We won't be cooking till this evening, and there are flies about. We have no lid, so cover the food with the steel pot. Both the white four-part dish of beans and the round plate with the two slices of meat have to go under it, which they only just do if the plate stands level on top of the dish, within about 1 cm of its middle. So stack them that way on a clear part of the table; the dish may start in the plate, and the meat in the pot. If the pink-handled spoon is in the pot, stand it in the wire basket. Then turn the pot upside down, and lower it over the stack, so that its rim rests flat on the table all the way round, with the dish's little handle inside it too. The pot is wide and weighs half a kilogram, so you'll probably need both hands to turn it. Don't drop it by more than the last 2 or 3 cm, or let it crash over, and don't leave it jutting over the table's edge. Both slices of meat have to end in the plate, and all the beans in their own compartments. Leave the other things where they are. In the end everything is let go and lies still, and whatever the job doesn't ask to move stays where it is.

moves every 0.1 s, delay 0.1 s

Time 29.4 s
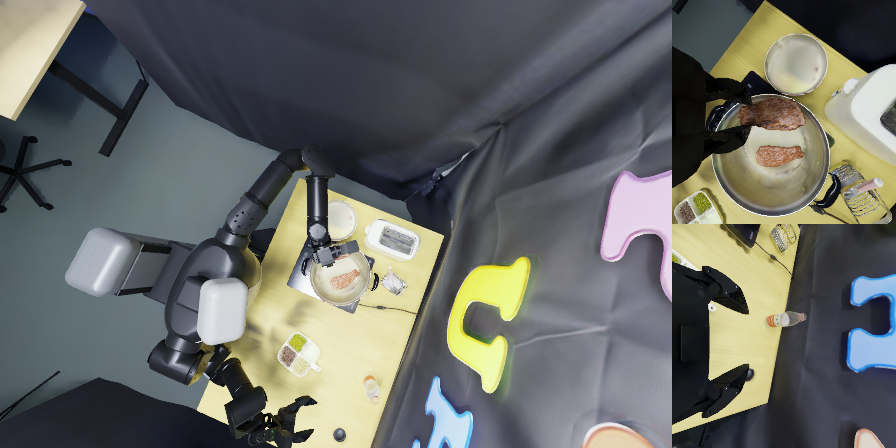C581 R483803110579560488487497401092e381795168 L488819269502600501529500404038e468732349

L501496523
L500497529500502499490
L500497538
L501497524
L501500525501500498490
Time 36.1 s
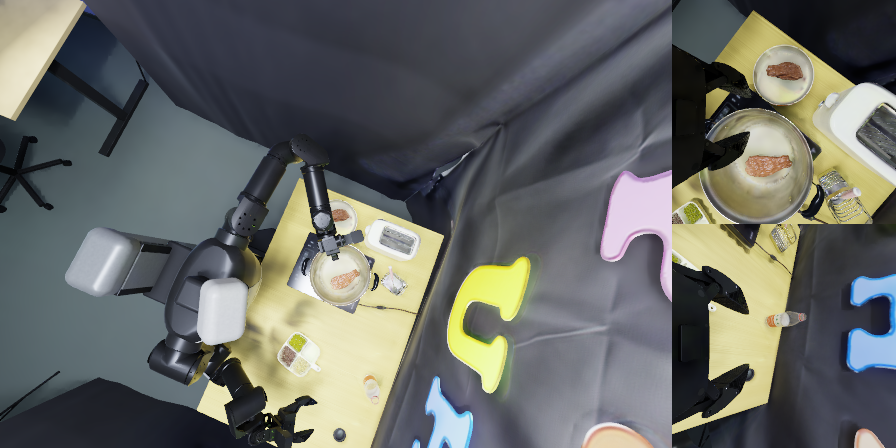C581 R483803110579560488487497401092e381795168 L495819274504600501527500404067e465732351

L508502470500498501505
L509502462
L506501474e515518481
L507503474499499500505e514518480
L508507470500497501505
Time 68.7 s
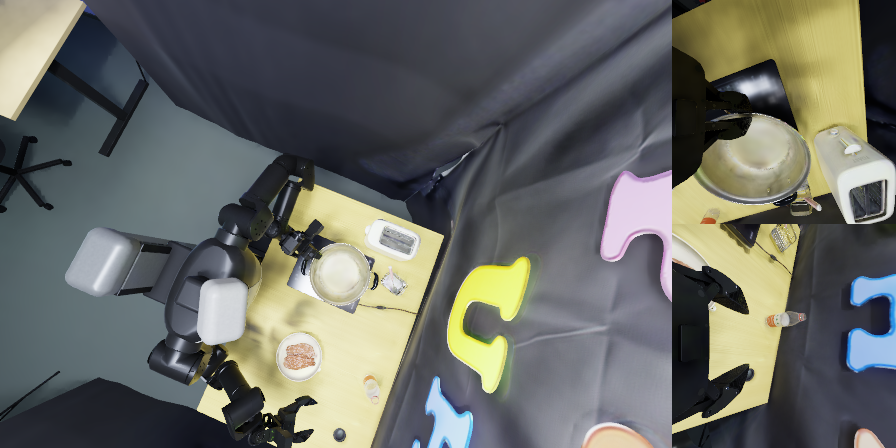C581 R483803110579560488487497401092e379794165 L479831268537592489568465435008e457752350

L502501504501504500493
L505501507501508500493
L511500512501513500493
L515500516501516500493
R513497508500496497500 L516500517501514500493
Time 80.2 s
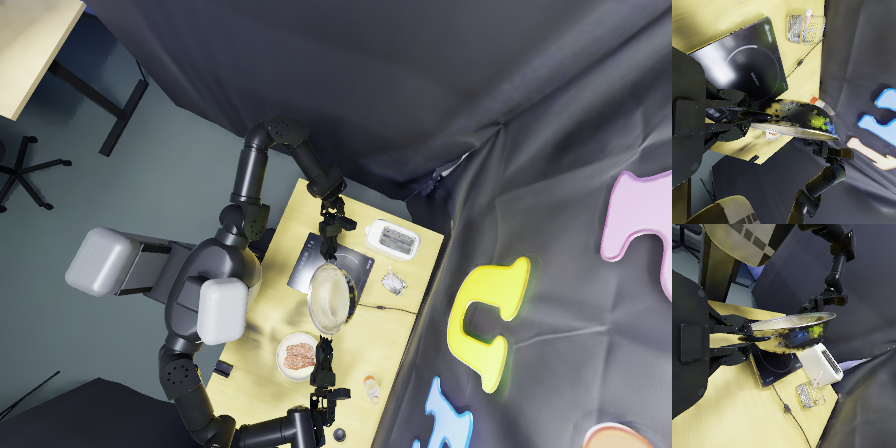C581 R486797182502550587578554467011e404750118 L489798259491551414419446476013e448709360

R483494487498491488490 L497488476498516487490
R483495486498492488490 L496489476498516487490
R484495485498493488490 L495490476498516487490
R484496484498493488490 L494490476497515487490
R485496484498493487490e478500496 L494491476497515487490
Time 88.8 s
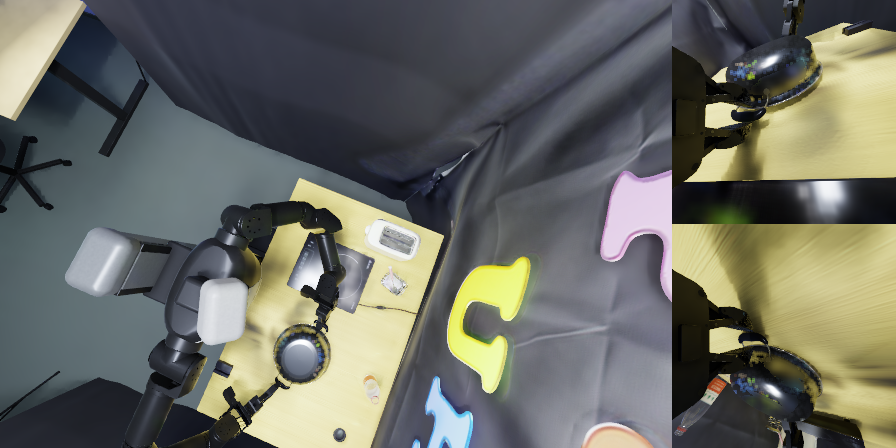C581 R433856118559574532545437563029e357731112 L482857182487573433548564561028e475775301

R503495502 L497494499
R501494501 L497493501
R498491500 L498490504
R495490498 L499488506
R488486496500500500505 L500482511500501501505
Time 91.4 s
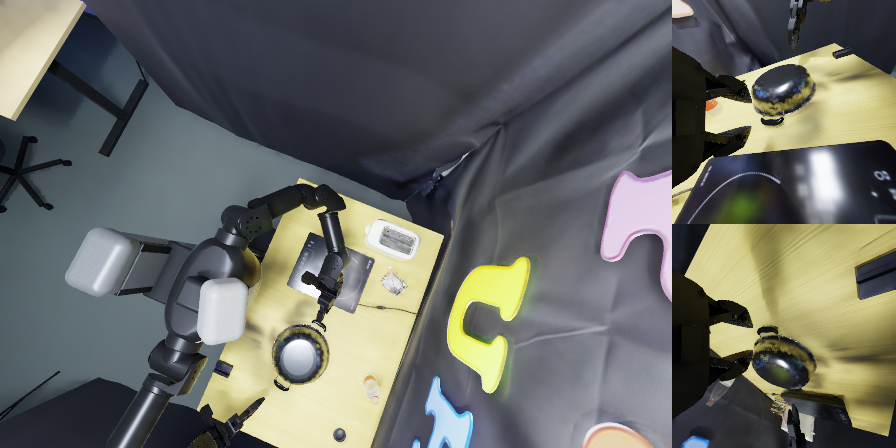C581 R420833111560573533544436563043e355707114 L484833197486573433547564560044e477764319

hold
hold
hold
hold
hold
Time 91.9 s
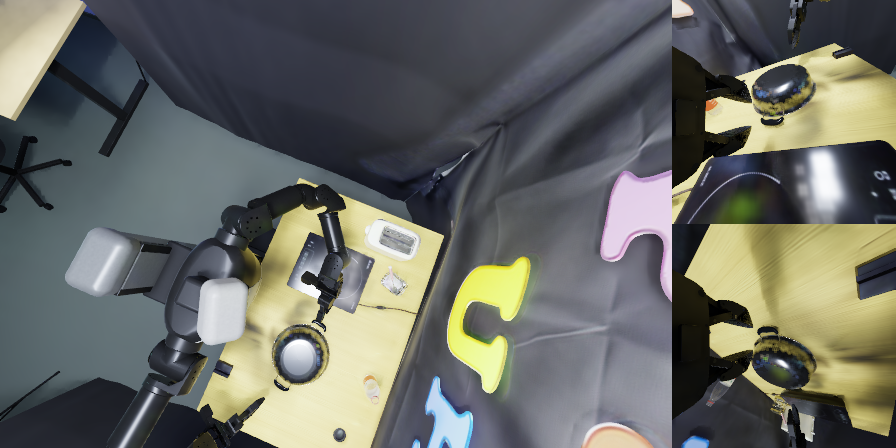C581 R420833111560573533544436563043e355707114 L484833197486573433547564560044e477765319

done
